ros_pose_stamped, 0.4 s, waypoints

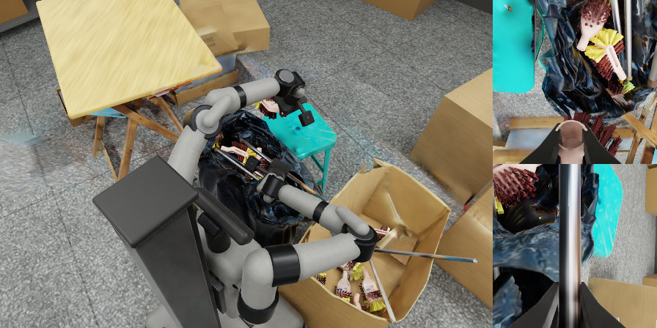R 381 149 665, 66 48 -58, 64 5 77, 14. L 497 242 787, -1 27 -96, -99 15 5, 13. Camera -227 -322 1695, 42 43 -80, 72 -69 0
right_pose: {position: {x: 0.3805, y: 0.1494, z: 0.6653}, orientation: {x: 0.533, y: 0.710, z: 0.439, w: 0.136}}
right_gripper: {position: 0.0136}
left_pose: {position: {x: 0.4974, y: 0.2422, z: 0.7875}, orientation: {x: -0.642, y: 0.754, z: 0.106, w: 0.087}}
left_gripper: {position: 0.0128}

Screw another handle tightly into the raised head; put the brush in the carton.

right_pose: {position: {x: 0.4142, y: 0.0869, z: 0.7125}, orientation: {x: 0.434, y: 0.652, z: 0.540, w: 0.308}}
right_gripper: {position: 0.0000}
left_pose: {position: {x: 0.4975, y: 0.2423, z: 0.7874}, orientation: {x: -0.642, y: 0.754, z: 0.107, w: 0.087}}
left_gripper: {position: 0.0089}
